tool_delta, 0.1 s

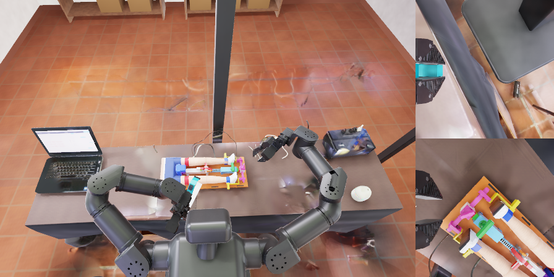R 280 1129 591, -30 95 5, -68 -25 69, 31. L -134 1207 284, -2 100 2, -90 -2 43, 18. Camera 1339, 0 84 54, 100 0 0

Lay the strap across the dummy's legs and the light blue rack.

R500500500500500500499 L477461519499498491486
